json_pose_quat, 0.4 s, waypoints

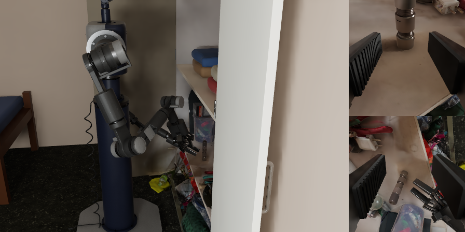R 388 -109 183, 39 29 -87, -89 35 -28, 48. L 484 103 45, 80 -46 -38, -50 -87 0, 47. Camera 80 -1768 977, 13 93 -34, 99 -14 0
{"right": {"position": [0.388, -0.109, 0.183], "rotation": [0.250, -0.570, 0.783, 0.005], "gripper": 0.048}, "left": {"position": [0.484, 0.103, 0.045], "rotation": [0.144, 0.803, -0.216, 0.537], "gripper": 0.047}}

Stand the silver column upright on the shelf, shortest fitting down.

{"done": true}
